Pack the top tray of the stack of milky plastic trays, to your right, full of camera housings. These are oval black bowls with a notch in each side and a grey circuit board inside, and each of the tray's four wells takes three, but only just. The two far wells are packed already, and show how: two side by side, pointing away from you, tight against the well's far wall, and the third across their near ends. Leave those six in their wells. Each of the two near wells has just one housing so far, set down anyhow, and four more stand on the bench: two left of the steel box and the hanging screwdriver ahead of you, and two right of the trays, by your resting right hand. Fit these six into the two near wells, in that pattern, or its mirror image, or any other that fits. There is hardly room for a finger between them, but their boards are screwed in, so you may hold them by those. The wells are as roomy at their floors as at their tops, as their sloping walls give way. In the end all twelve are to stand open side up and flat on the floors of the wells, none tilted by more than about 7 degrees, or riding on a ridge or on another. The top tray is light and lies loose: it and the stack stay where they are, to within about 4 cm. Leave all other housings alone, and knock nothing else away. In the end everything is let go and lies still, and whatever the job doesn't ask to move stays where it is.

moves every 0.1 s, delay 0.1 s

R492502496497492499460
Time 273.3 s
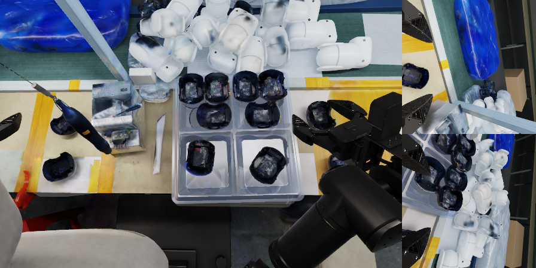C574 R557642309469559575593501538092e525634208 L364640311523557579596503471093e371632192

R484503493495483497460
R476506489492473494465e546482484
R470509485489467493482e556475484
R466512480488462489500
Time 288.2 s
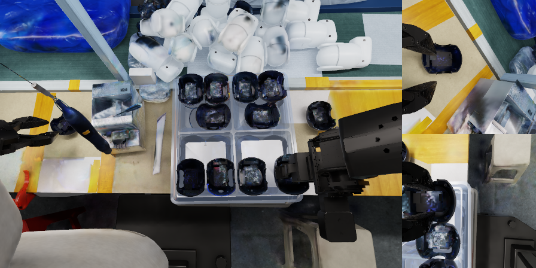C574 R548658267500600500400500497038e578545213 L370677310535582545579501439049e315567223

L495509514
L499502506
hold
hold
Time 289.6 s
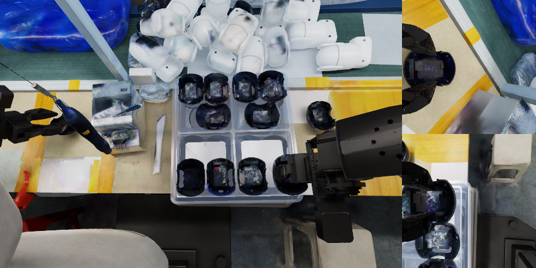C574 R547660267500600501400500497038e579546214 L373685319535582545578501438049e318577231

R498516498 L503517502500501500500
R500516499 L500516499
R501516499 L500515498
R501514499 L501510497499500500476
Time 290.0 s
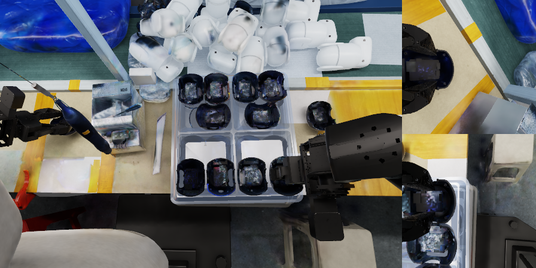C574 R547666267500600501400500496038e579549215 L374691320536582545578501437049e320581233

R501512498 L500504498500500500476
R501509498499501500514 L500501499500500500481
R501504499499501500512 L499502498500500500489
R501499499499501500510 L499488499500500500489
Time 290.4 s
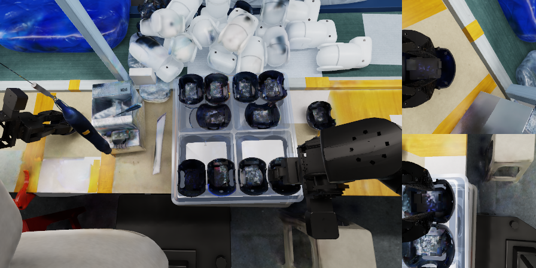C574 R547669266500600501400500497046e579551216 L374692319536582545578501437038e319581233

R500497499 L499474498499499500489
R501485500 L502452494500502500490
R501473501 L504439489502506500490
R508470510499513500500 L510451466502514499490
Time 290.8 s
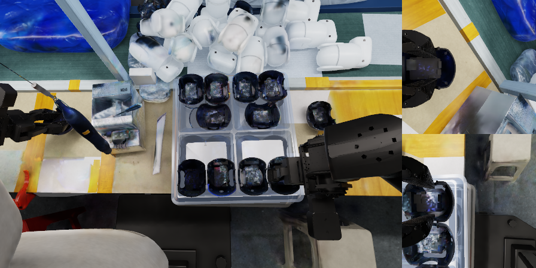C574 R547663266499600499400499498048e579549215 L375677315537582543575500434038e317573228

R514472516498526500500 L515469445501520500490
R522484523497536500500 L517483430499522500490
R523496524496540500500 L519485429499522500490
R523503523495542502500 L518486429499522500490
